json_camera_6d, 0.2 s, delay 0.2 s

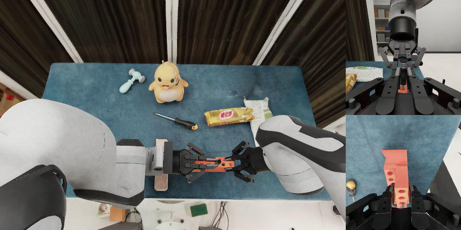R 194 170 722, -58 31 75, -1 92 -39, 22. L 125 156 683, 100 4 5, -1 92 -40, 11. Camera 831, 0 -39 -92
{"right": {"position": [0.194, 0.170, 0.722], "rotation": [0.817, 0.231, 0.529, -0.008, 0.921, -0.389], "gripper": 0.022}, "left": {"position": [0.125, 0.156, 0.683], "rotation": [0.062, -0.395, -0.916, -0.013, 0.918, -0.397], "gripper": 0.011}}

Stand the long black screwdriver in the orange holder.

{"right": {"position": [0.194, 0.170, 0.722], "rotation": [0.816, 0.231, 0.529, -0.009, 0.921, -0.389], "gripper": 0.000}, "left": {"position": [0.126, 0.160, 0.696], "rotation": [0.061, -0.393, -0.918, -0.014, 0.919, -0.394], "gripper": 0.000}}
